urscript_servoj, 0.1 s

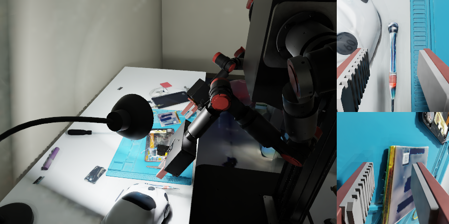R joints 105 -66 -138 -117 12 59 -69, 294 -102 33, 61 46 -64, 51 39 77, 26. L joints -66 -117 132 -141 50 98 -2, 324 294 78, 51 3 -86, 4 -100 -1, 33. Camera 214 792 608, 15 -83 -53, -98 -18 0
servoj([1.8334, -1.1491, -2.4005, -2.0396, 0.2163, 1.0370, -1.2118]) # right
rq_move(161) # right
servoj([-1.1584, -2.0445, 2.3123, -2.4690, 0.8755, 1.7191, -0.0407]) # left
rq_move(136) # left

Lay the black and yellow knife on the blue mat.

servoj([1.8525, -1.1587, -2.3577, -2.1246, 0.2554, 1.1481, -1.2270]) # right
rq_move(162) # right
servoj([-1.1496, -2.0388, 2.3092, -2.4698, 0.8696, 1.7112, -0.0409]) # left
rq_move(141) # left
